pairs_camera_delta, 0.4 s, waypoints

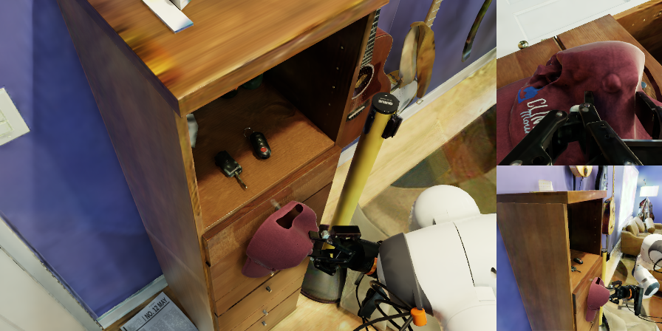R 131 168 986, -94 -25 -22, 33 -78 -53, 41. Camera 764, 1 -56 -83

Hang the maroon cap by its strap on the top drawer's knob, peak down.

position x=-1 y=-2 z=+11 rotation rx=-0.9 ry=+0.0 rz=+0.8 grip=-39
